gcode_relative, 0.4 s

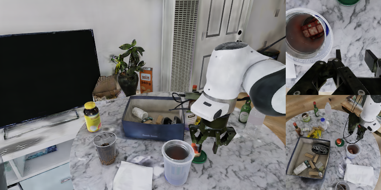R 424 169 171, 4 -1 -100, -78 -62 -2, 46. Camera 262 617 595, 64 -62 -45, -70 -71 -2

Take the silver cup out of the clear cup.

G91 G1 X62.8 Y28.7 Z0.9 A0.1 B-0.1 C0.3 S46.5
